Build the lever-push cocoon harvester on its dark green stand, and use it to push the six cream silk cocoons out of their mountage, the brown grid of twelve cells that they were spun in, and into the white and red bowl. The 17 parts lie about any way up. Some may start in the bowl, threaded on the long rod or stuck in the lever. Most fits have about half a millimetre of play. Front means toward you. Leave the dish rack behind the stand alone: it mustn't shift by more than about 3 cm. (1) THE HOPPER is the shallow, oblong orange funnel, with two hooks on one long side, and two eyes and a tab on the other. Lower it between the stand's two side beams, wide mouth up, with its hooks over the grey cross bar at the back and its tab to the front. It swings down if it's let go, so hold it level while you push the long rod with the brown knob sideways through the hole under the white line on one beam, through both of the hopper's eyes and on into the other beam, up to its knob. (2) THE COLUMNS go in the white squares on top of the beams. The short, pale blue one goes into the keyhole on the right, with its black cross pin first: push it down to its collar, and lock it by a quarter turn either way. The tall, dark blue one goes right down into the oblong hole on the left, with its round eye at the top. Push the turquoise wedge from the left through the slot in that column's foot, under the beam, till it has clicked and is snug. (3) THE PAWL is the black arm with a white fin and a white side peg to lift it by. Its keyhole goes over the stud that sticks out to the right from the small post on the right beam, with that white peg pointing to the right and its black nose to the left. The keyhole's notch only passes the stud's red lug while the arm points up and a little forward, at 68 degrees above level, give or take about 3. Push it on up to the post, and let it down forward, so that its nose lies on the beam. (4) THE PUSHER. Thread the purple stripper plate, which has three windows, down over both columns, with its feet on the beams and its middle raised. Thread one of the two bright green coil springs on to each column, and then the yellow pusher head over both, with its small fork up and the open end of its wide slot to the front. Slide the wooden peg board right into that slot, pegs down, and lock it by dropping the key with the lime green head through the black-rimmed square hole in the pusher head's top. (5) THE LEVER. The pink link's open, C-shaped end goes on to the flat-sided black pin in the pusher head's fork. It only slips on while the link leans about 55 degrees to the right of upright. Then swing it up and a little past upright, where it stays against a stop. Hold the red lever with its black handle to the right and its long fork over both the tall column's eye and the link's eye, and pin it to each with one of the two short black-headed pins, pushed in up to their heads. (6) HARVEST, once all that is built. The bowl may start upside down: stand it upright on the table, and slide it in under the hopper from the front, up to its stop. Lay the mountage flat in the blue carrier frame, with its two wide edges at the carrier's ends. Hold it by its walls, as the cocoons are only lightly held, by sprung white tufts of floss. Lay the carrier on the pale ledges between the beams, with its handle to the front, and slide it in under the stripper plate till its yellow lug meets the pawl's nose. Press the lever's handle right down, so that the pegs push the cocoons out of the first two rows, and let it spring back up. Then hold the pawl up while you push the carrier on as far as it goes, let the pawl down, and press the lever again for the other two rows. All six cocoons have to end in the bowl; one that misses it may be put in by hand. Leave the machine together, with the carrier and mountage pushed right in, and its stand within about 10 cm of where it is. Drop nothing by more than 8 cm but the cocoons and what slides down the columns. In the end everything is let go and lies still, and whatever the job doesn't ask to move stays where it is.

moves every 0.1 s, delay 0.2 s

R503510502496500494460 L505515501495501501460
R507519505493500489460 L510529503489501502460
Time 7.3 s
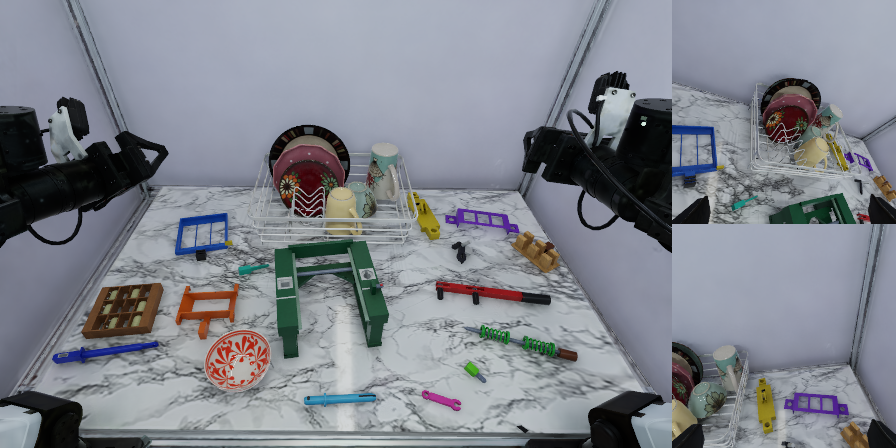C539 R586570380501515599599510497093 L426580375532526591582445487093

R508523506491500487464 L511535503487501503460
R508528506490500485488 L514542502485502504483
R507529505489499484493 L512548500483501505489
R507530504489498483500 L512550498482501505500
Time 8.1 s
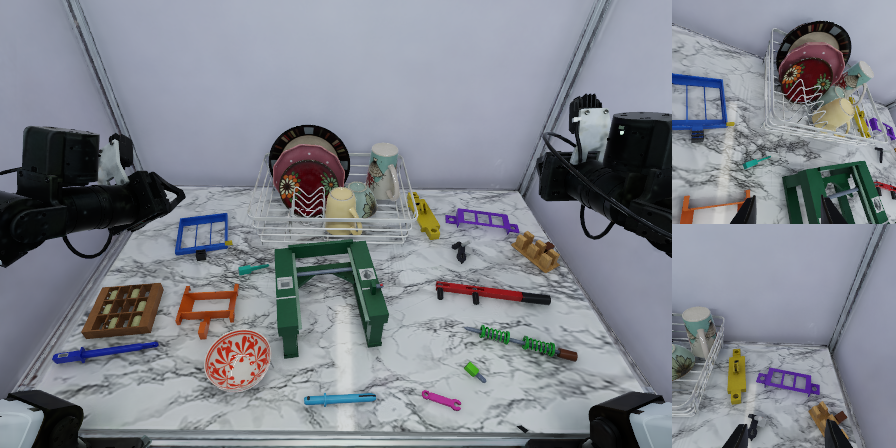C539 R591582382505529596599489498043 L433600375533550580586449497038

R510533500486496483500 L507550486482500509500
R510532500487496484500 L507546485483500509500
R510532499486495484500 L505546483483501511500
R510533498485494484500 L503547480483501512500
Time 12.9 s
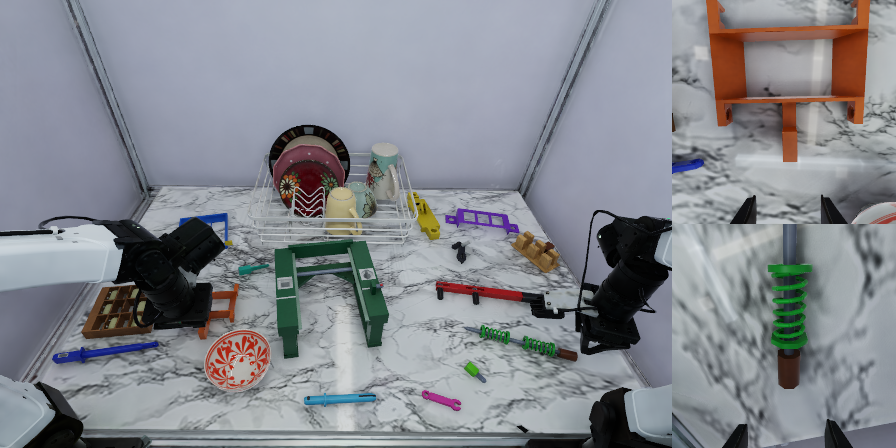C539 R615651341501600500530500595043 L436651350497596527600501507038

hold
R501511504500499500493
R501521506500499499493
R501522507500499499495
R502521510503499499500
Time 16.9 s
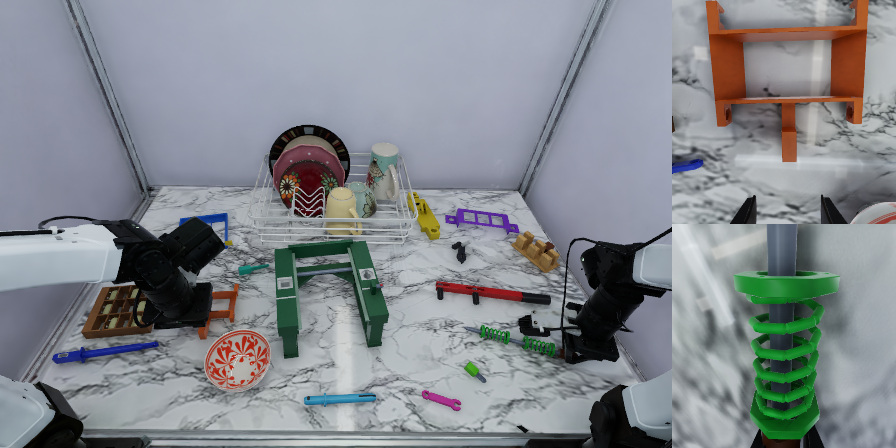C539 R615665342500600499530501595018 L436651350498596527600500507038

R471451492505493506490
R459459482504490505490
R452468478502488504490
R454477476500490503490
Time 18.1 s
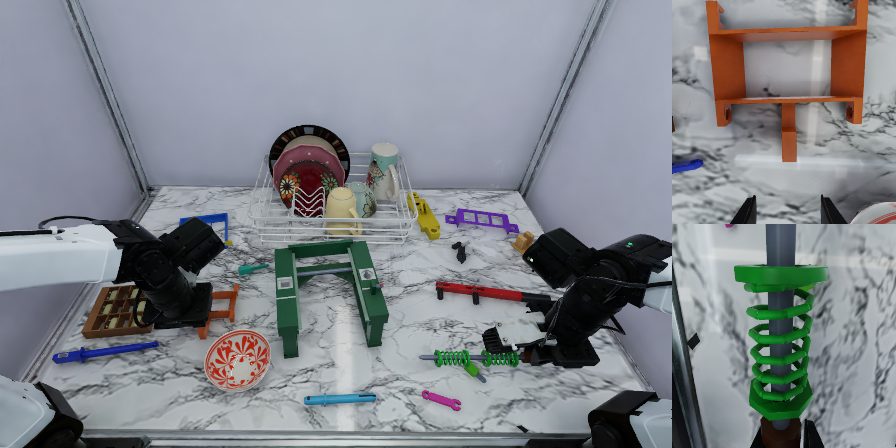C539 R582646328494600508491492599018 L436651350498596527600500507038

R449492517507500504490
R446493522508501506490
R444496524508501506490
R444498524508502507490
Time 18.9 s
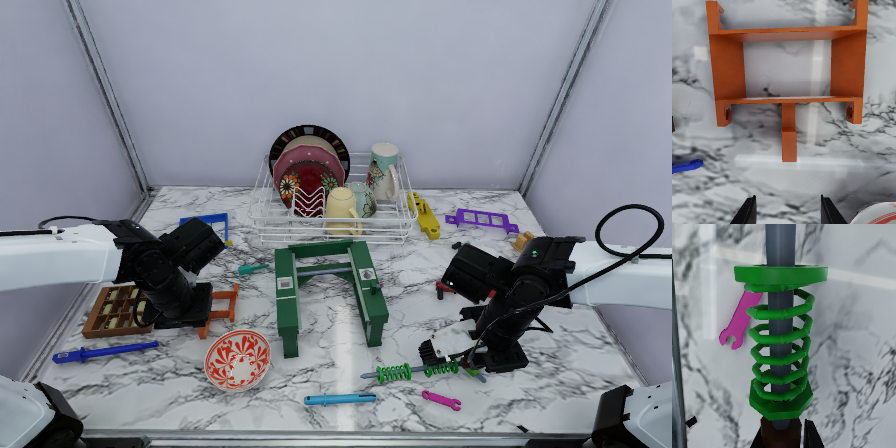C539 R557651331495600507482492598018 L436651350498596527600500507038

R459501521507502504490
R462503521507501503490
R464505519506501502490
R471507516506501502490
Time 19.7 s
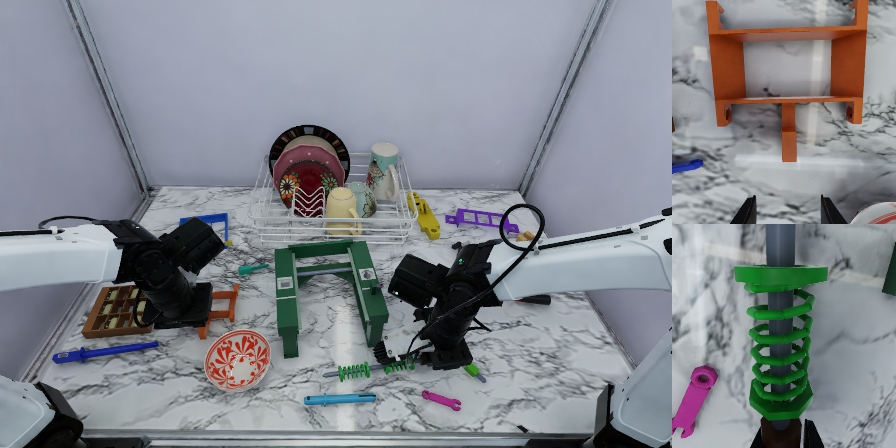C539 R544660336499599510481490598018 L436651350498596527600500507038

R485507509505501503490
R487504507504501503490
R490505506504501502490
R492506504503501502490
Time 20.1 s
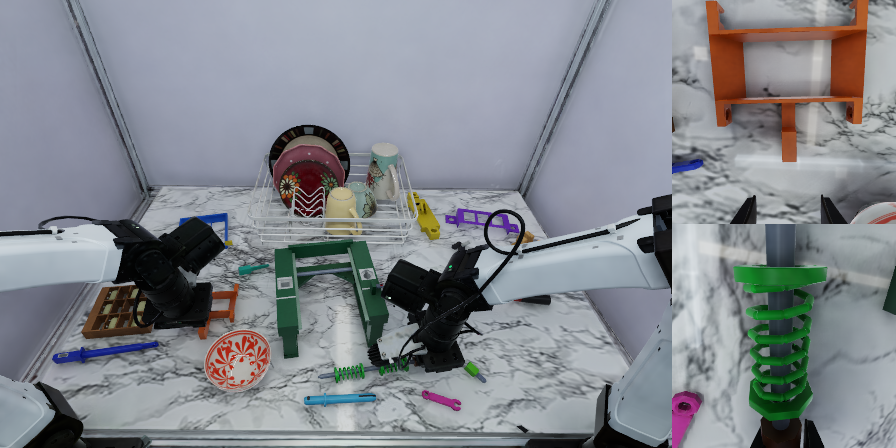C539 R543662338499599512481488598018 L436651350498596527600500507038

R493506503503501502490
R494507503503501502490
R493506503503501502490
R492506503503501502490
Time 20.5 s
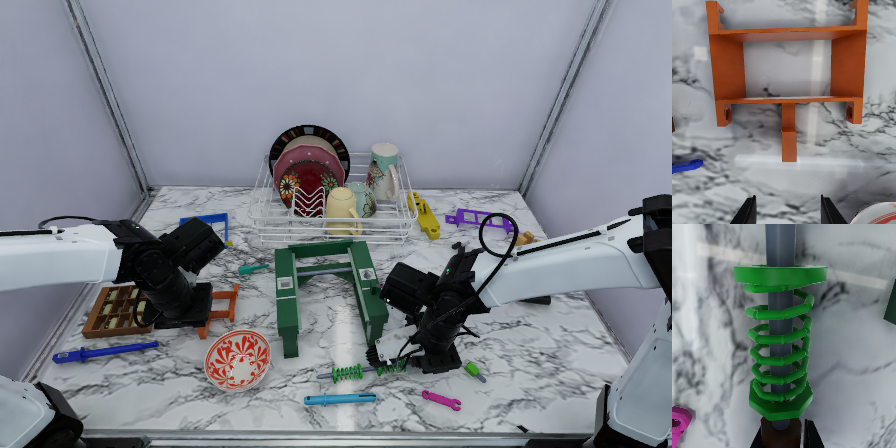C539 R542664338498599513482487597018 L436651350498596527600500507038

R492506503
R493504503
R494502503
R494501503
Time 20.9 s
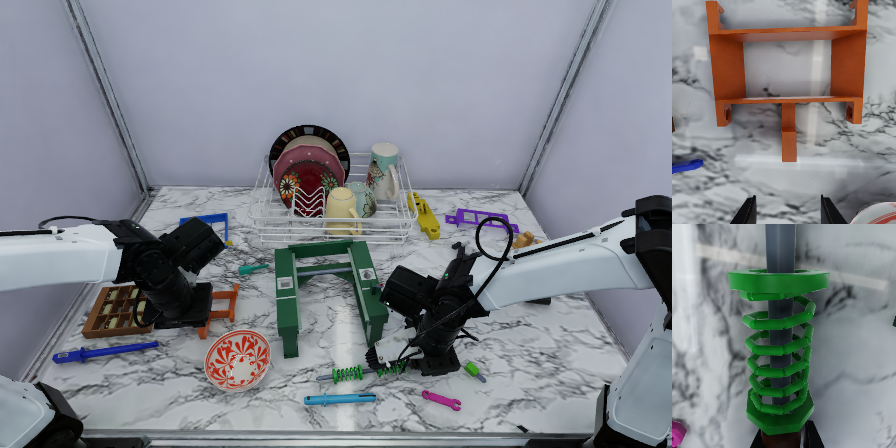C539 R542666338498599513482487597018 L436651350498596527600500507038

R494501503
R495501502
R495501502
R495500502
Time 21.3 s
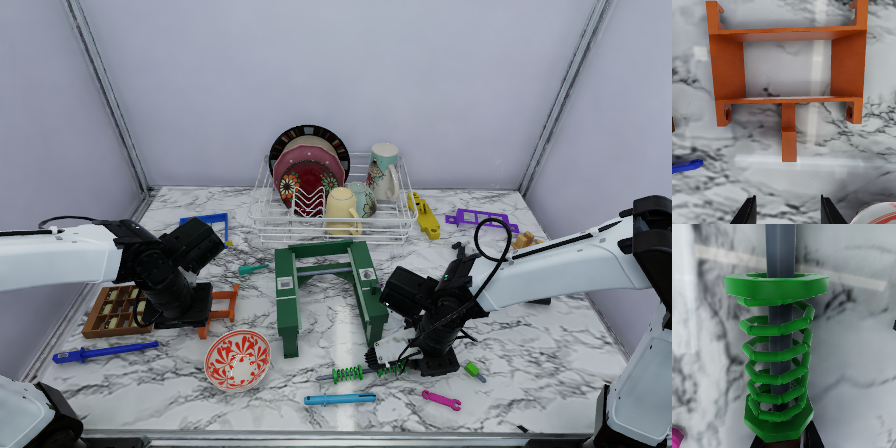C539 R542666338497599513482486597018 L436651350498596527600500507038

R496500502
R496500502
R497500502
R497500502
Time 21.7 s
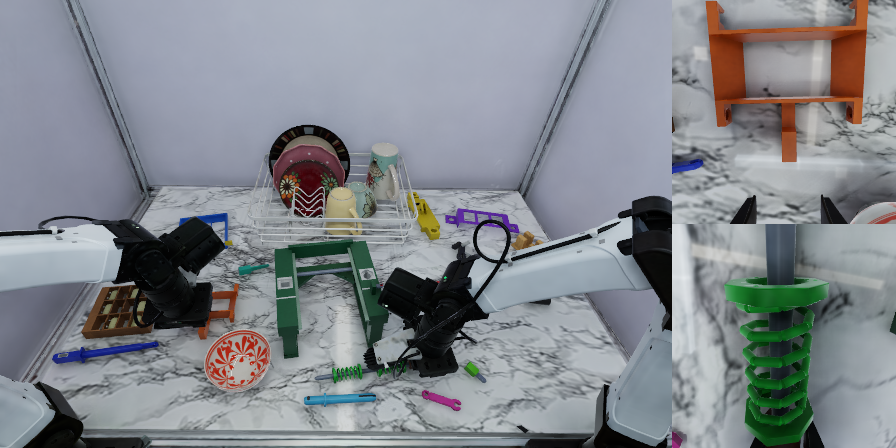C539 R541666338498599515482485597018 L436651350498596527600500507038

R497500502500500501515
R498500503500501501515
R498500503500501501514
R500502499
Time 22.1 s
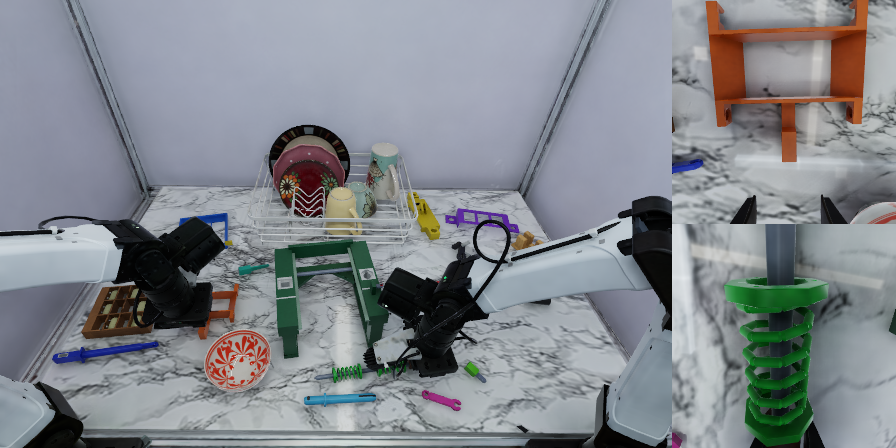C539 R541666339498599516483484597025 L436651350498596527600500507038

R500501498496500504500
R500499498495499508500
R500498498492498514500
R499497496490497520500
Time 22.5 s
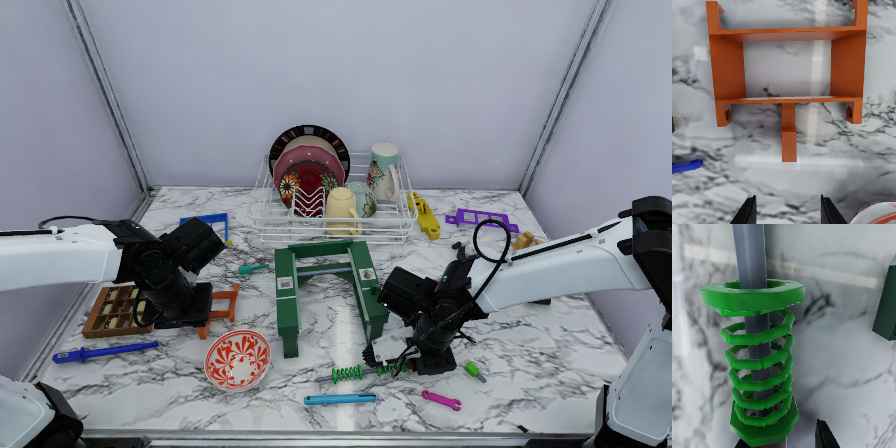C539 R541666340497598517483482597032 L436651350498596527600500507038

R498497496489496524500
R497496495489495525500
R497496495489494526500
R496496495490493526500
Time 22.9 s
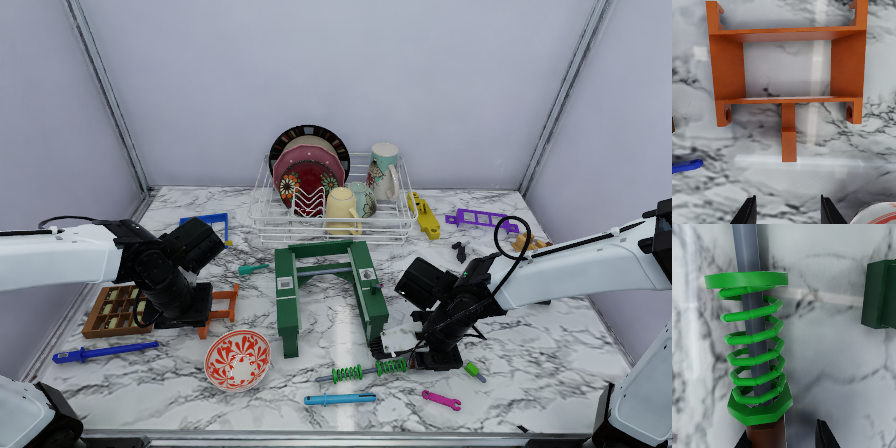C539 R541666340481598510487487598032 L436651350498596527600500507038

R496496495491492527500
R495496494492492526500
R495497494493492525500
R495498494494492523500
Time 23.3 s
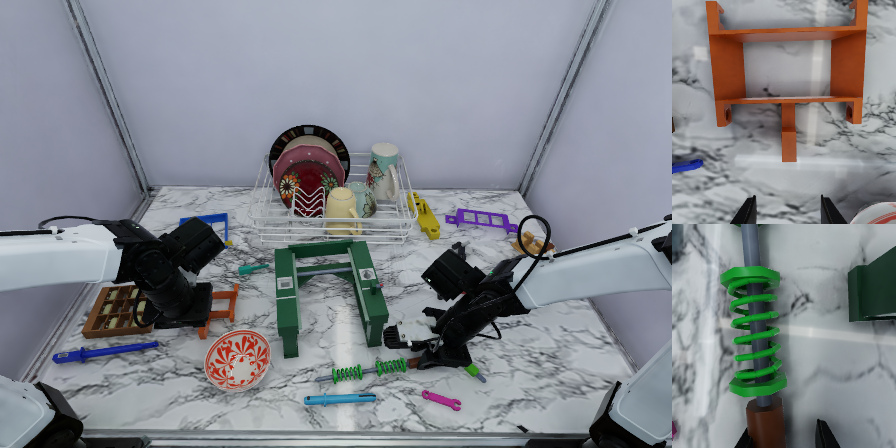C539 R541666340458591500489495599032 L436651350498596527600500507038

R496498494495493520500
R496499494495493517500
R498499493496494511500
R499499493497495507500
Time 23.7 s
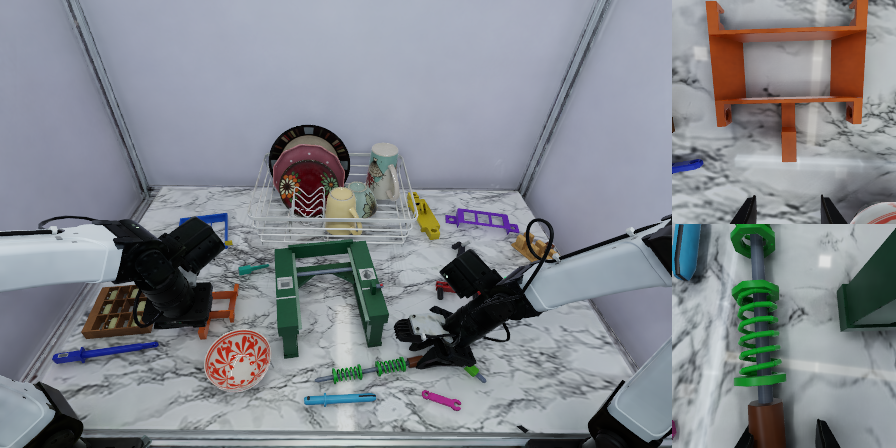C539 R540666341441580494487498599032 L436651350498596527600500507038

R501499492498496504500
R503500493498497503500
R503500493498497502500
R503500493498497502500
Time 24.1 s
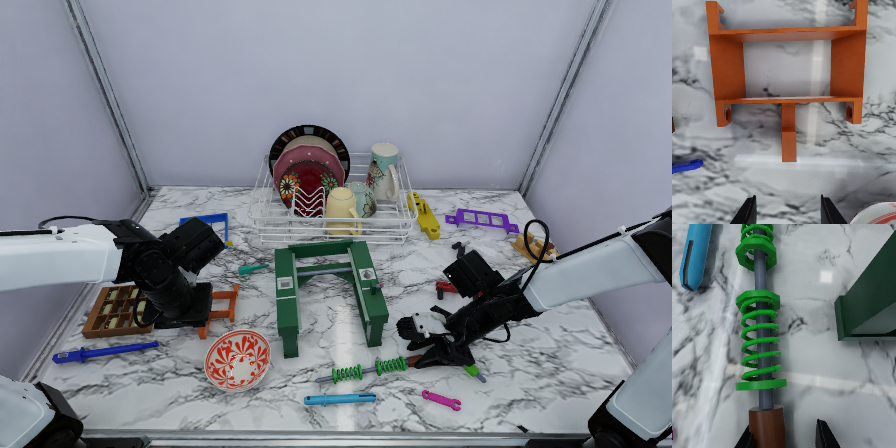C539 R539666341436577492486498599032 L436651350498596527600500507038

R503500493498498501500
R503500494
R502500495
R502500496
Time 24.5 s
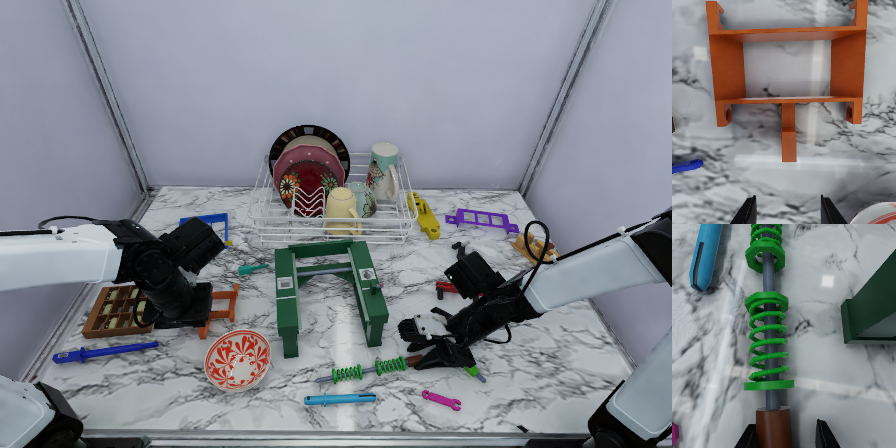C539 R539666340435575491483498599032 L436651350498596527600500507038

R502500498
R502500498
hold
hold
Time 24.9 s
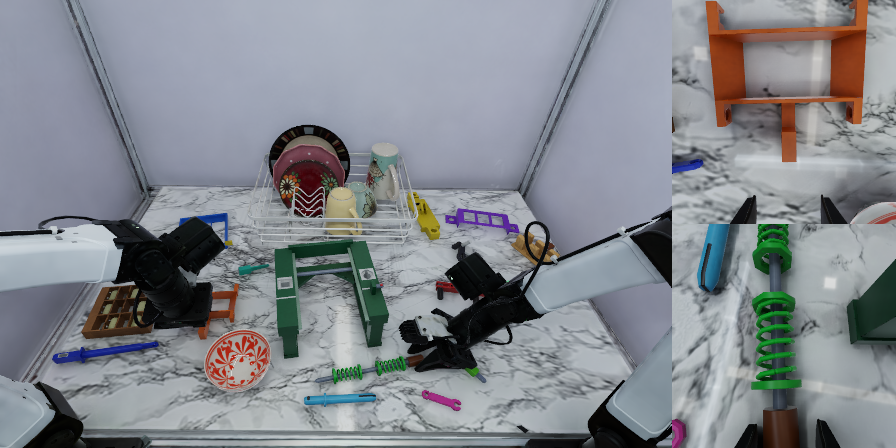C539 R540666339435575489483499598032 L436651350498596527600500507038

hold
hold
R500500502
R500500502
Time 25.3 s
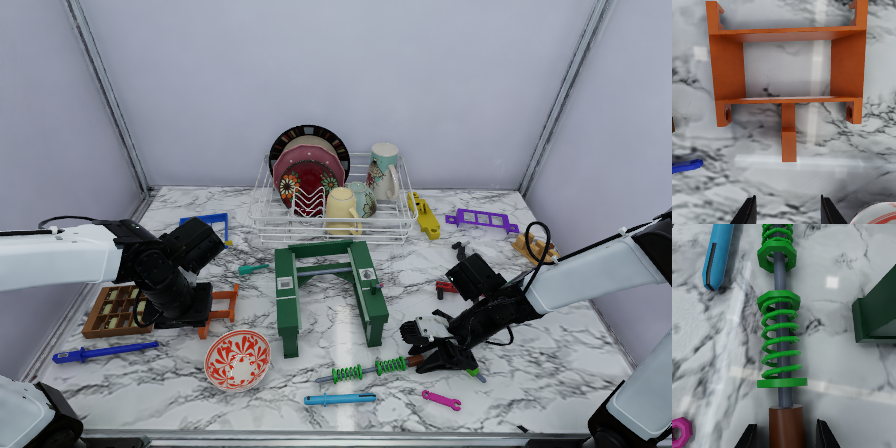C539 R540666338435575489483500598032 L436651350498596527600500507038

R500500503
R500500503501500500467
R500500503501500500467
R499500502500500500482
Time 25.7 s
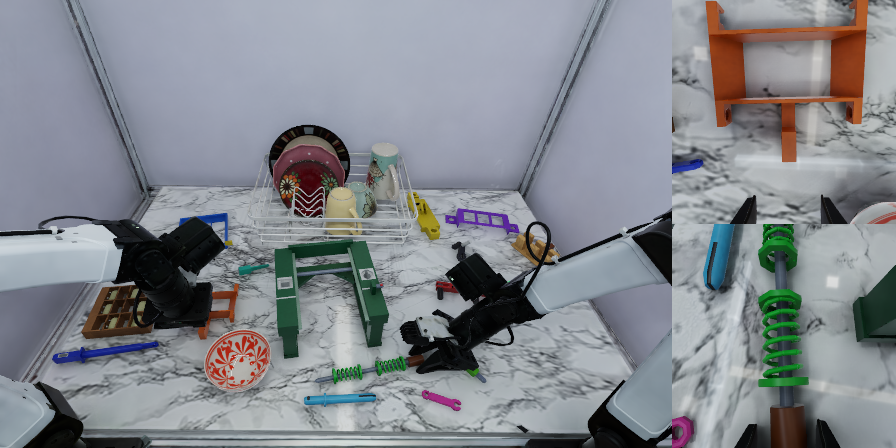C539 R540666338435575489483500599018 L436651350498596527600500507038

R499499502500500500483
R499500502501500500483
R499500502
R499499502
R499499502
R499499502
R499500502
R499499502
R499499502
R499499502
hold
hold
R499499502
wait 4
R501498502500500499490
R503497503501501498490
R508497503
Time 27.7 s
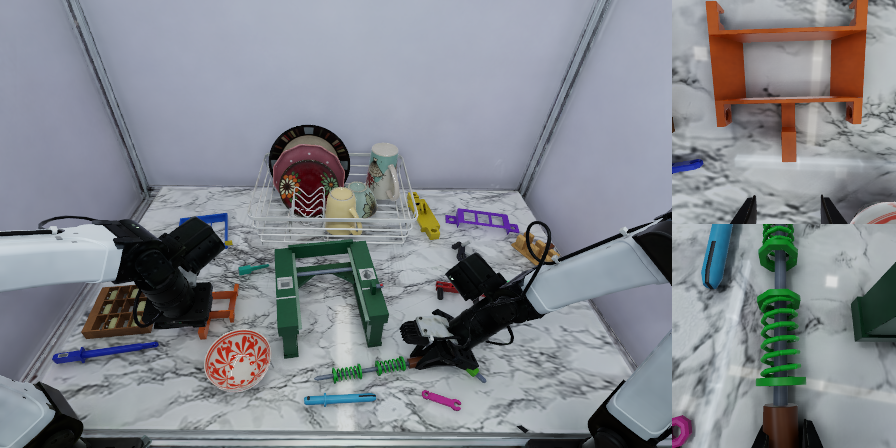C539 R540666339435575489483499598017 L436651350498596527600500507038

R513497502
R518497503500500499490
R522498503500498499490
R525499502499497499490
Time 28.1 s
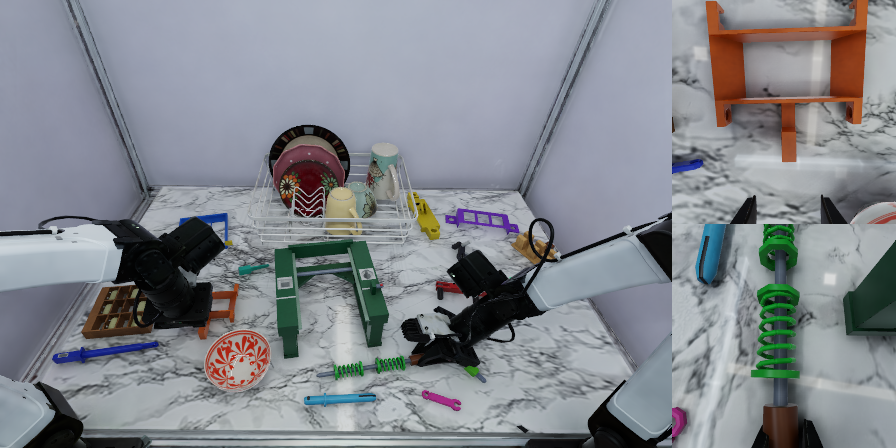C539 R542665340436577491484498599017 L436651350498596527600500507038

R527499500499496499490
R528499499498495500490
R529500498498494500490
R528500497497494500490
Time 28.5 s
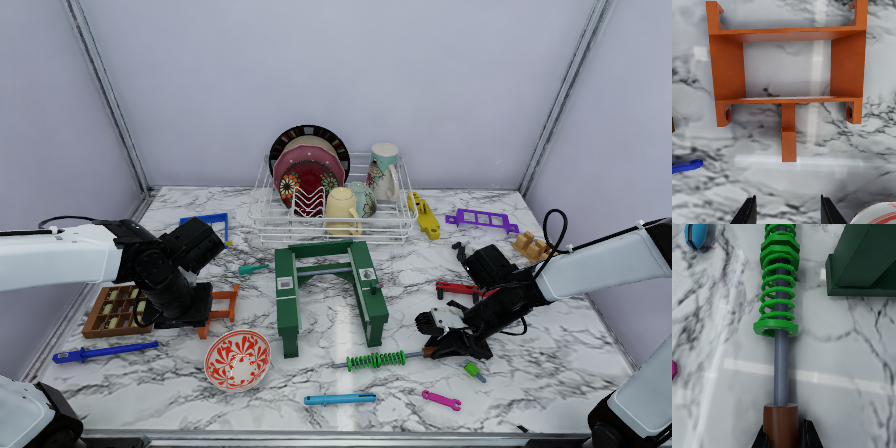C539 R549665344437577492484497599017 L436651350498596527600500507038

R527500495497494501490
R527501493496495501490
R527501492496496501490
R527501491496497501490
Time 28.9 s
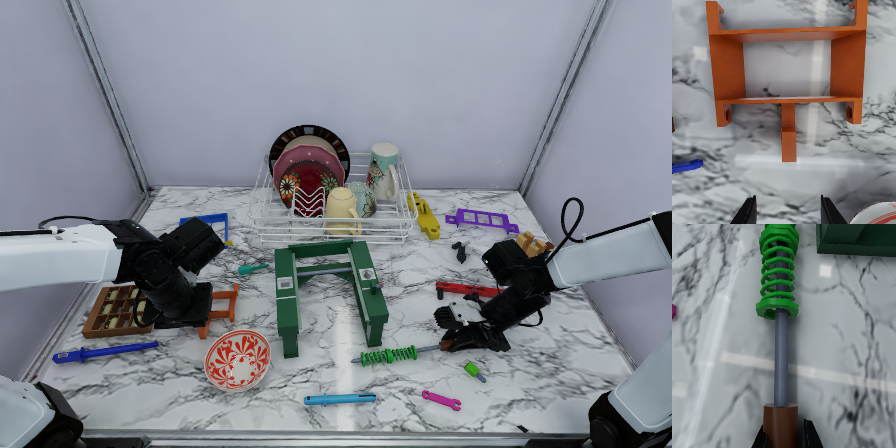C539 R558664347438578492482495598017 L436651350498596527600500507038

R527501492496497501490
R527501492496497502490
R527501492496498502490
R527501491496498501490
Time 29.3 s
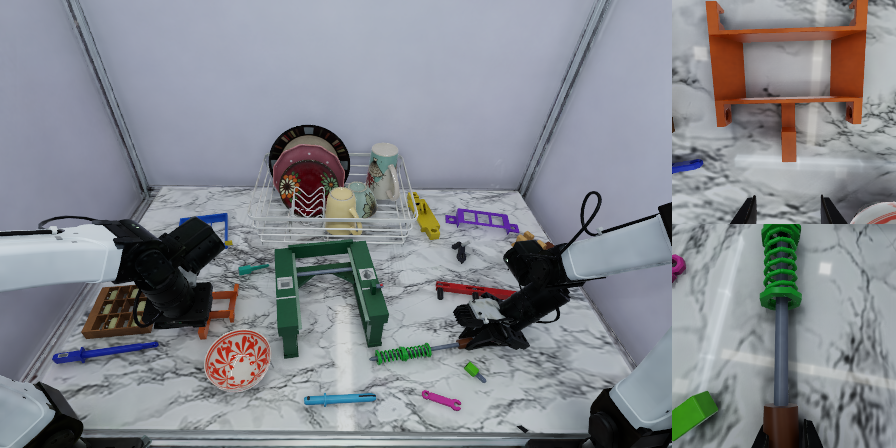C539 R567664348438578492482495598017 L436651350498596527600500507038

R525500489497499501490
R517500489497498501490
R514500489497499501490
R512500489496499502490
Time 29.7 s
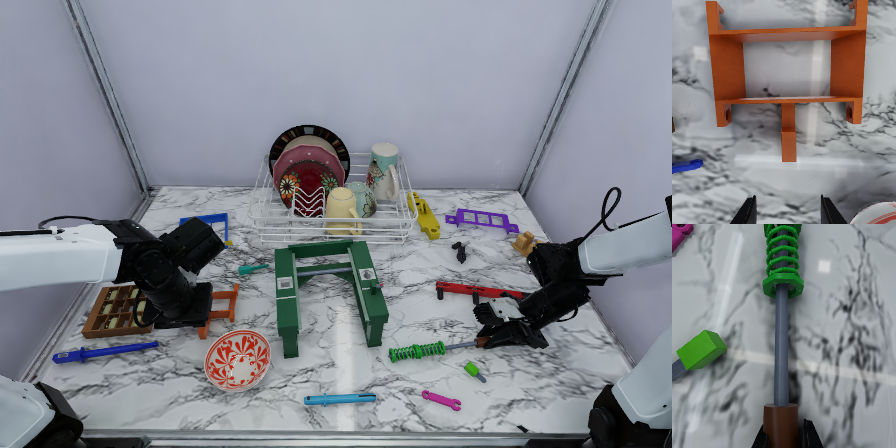C539 R576665349438578493484496599017 L436651350498596527600500507038

R512500490496500502490
R512500490496500502490
R509500491496500502490
R508500491496499502490
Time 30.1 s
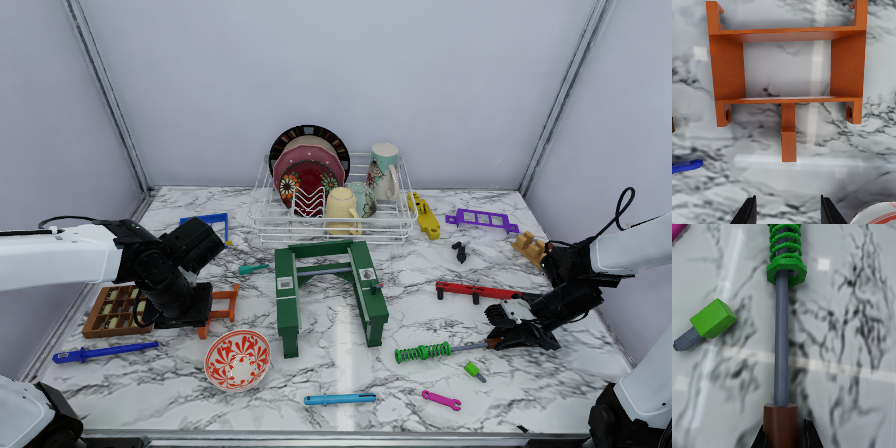C539 R581665348438578494484496599018 L436651350498596527600500507038

R506500492496500501490
R506500491496500501490
R506499491497500501490
R504500492497500501490
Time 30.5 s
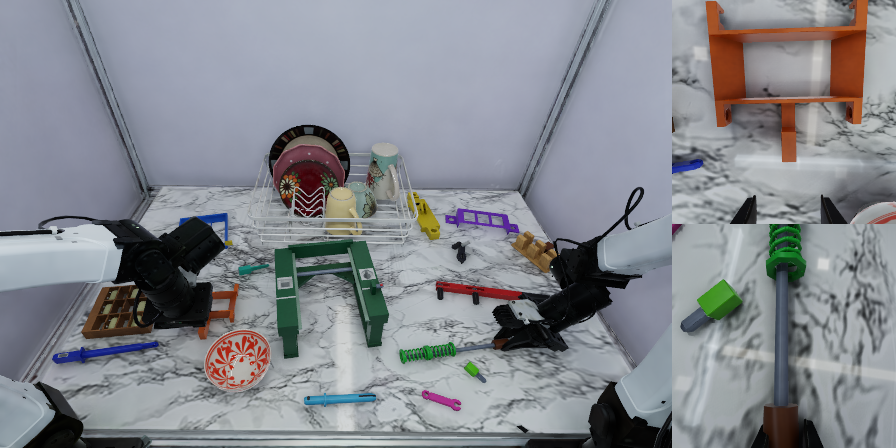C539 R584665348437578494485496599018 L436651350498596527600500507038

R502500492497500501490
R499500493497499501490
R499500493497499501490
R499500493497499501490
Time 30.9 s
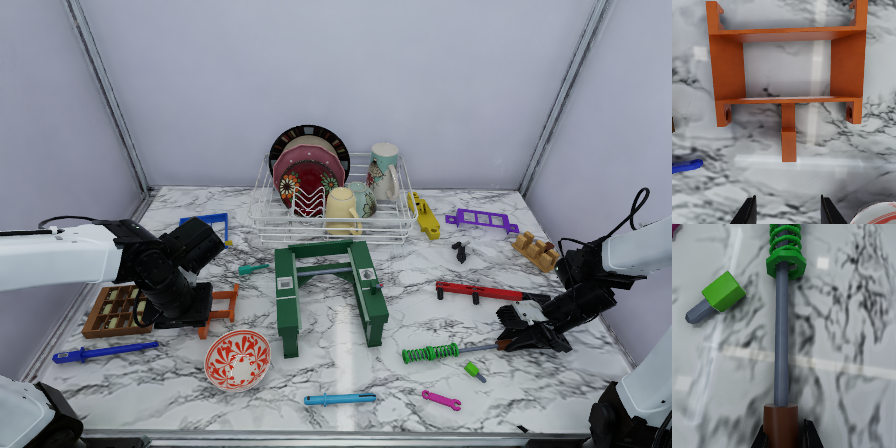C539 R585665348437578494485496599018 L436651350498596527600500507038

R499500493496500501490
R499500493496500501490
R499500494497500501490
R499499496
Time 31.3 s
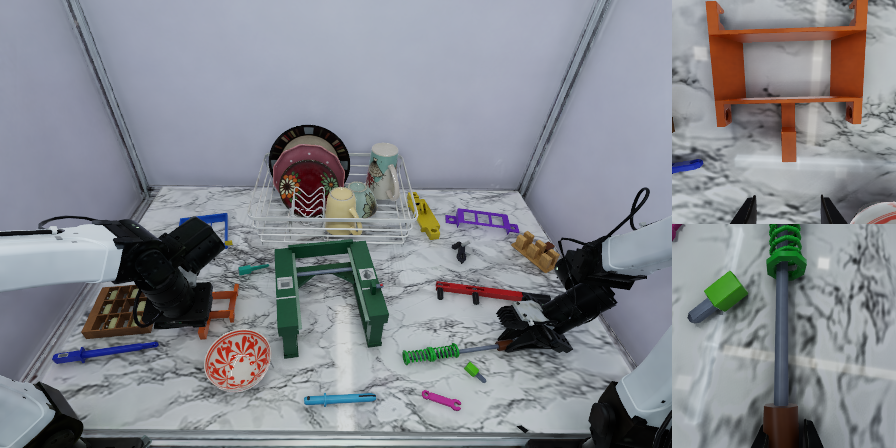C539 R585665347438578493485497599018 L436651350498596527600500507038

R499499498
R499499499
hold
hold
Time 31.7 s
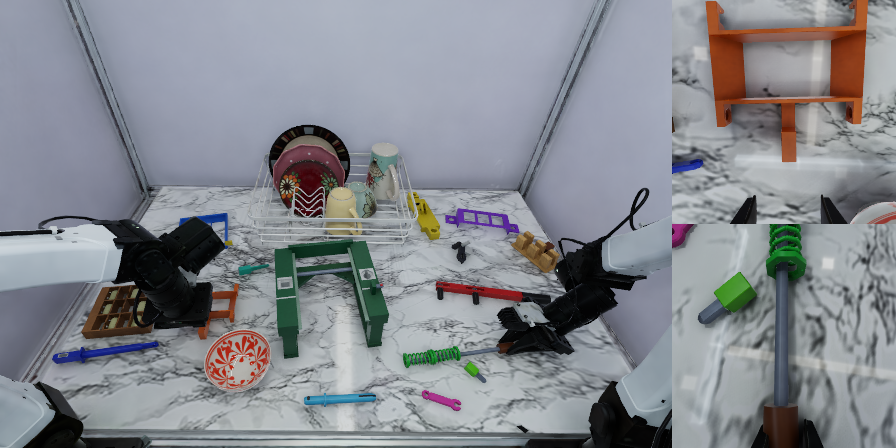C539 R585665346438578491484498599018 L436651350498596527600500507038

hold
R497497502
R496495505500500502490
R489494505
R482493505500499502490
R470494503
R462495504501498503490
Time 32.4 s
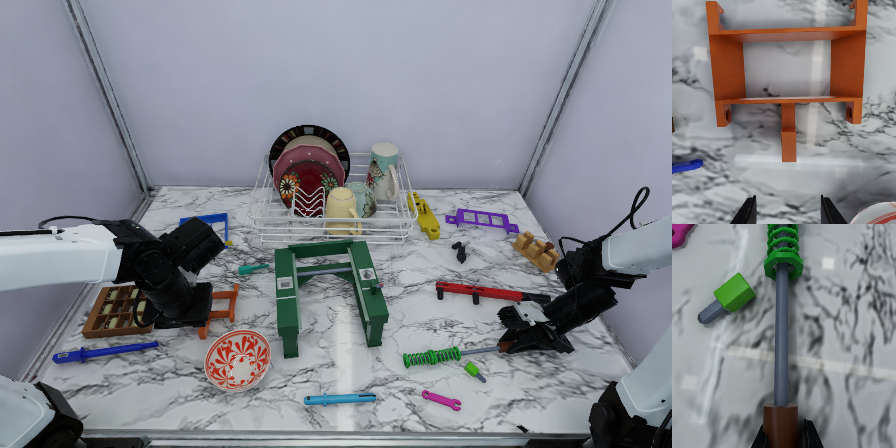C539 R585664346438578491484499599018 L436651350498596527600500507038

R460494506503499503490
R462494506503500503490
R468495506503501503490
R472495505502502503490
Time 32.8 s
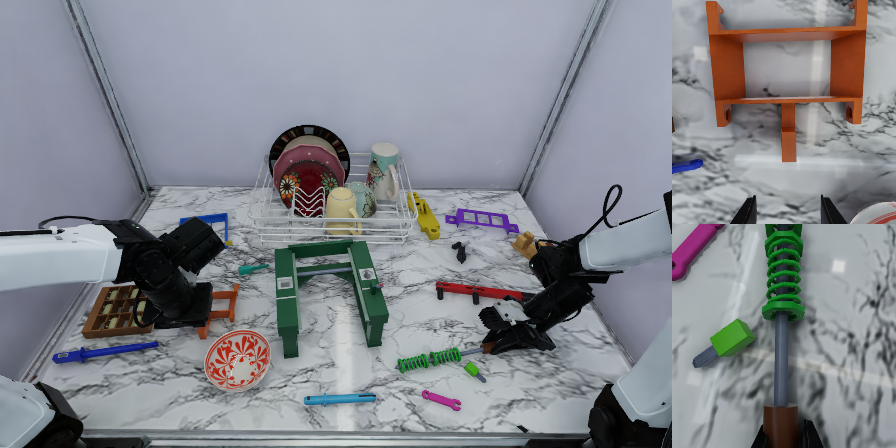C539 R576664346439578486478501597018 L436651350498596527600500507038

R475496505502502503490
R477496504503502503490
R480496504503502503490
R484496504503502503490
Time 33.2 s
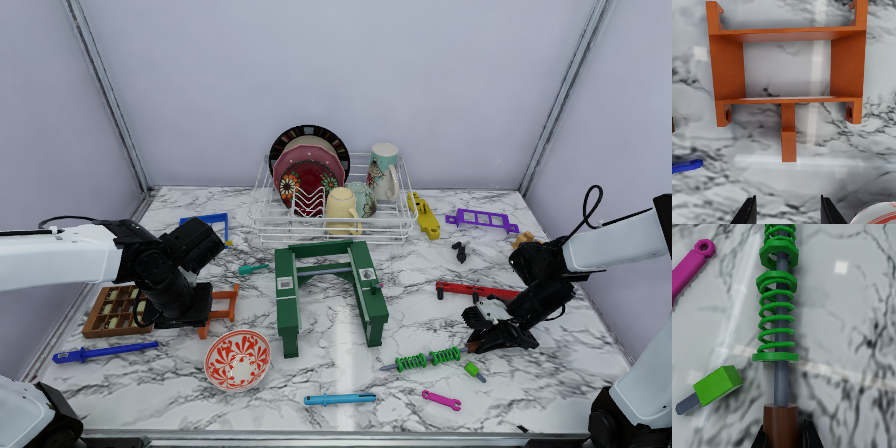C539 R569664346440578484476501597018 L436651350498596527600500507038

R486497503503502502490
R486498502504501501490
R486499502504501501490
R489500502504501500490
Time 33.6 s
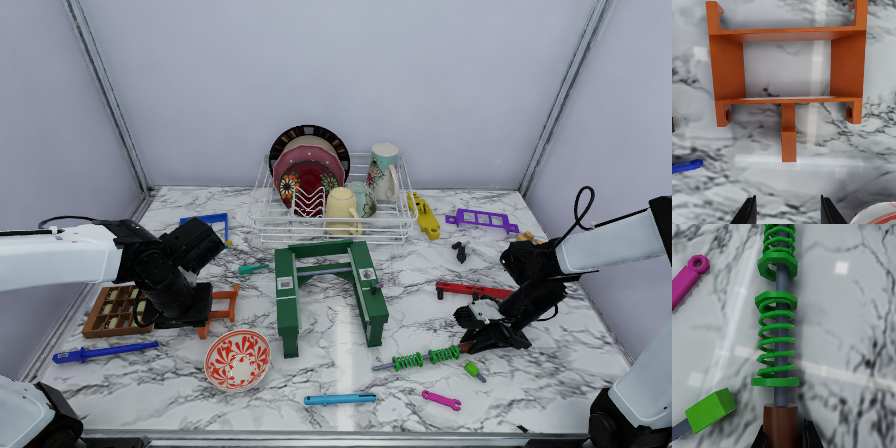C539 R566664346440578484477502597018 L436651350498596527600500507038

R492501503504501499490
R494501503504501498490
R495502503504501498490
R497502503504501498490
